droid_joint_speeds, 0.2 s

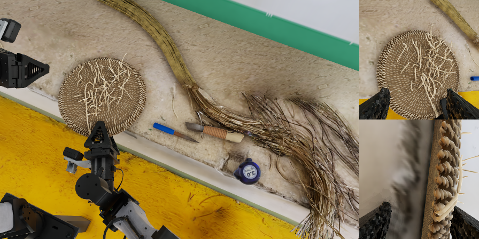R joints 75 166 112 49 46 -89, 285 284 -5, 88 48 -7, 3 8 100, 56. L joints 36 83 67 -51 38 21, 321 422 176, 61 -32 -73, -4 -93 37, 55. Camera 153 2 749, 30 13 -94, 40 -92 0

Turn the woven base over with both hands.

[0.00, -0.01, -0.01, -0.01, -0.02, 0.01, 0.40, 0.00, 0.00, 0.00, 0.00, 0.00, 0.00, 0.41]
